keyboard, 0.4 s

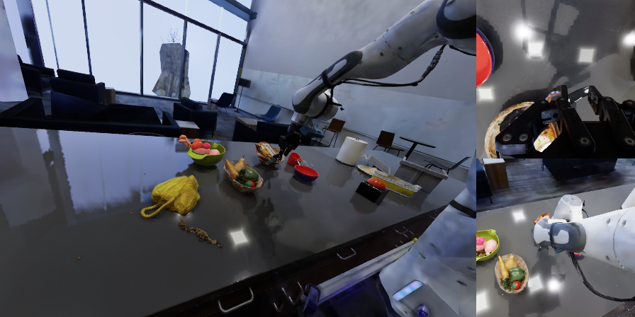R 300 274 812, -12 99 6, -88 -8 -47, 30. Camera 425, 9 40 91, 98 -22 0

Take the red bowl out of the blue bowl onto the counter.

> d57 f1 i2 q13 l5
